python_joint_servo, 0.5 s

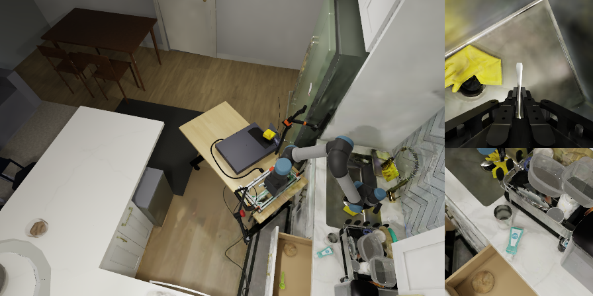R joints -161 -51 98 -137 -94 10, 557 320 -32, 1 -7 -100, 17 -98 7, 5. Camera 380 -864 1732, -43 34 -84, 61 79 0
arm.servo_j([-2.804, -0.886, 1.711, -2.383, -1.638, 0.168])
arm.gripper.move(0.005)

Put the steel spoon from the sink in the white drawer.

arm.servo_j([-2.874, -1.186, 1.878, -2.254, -1.629, 0.156])
arm.gripper.move(0.000)
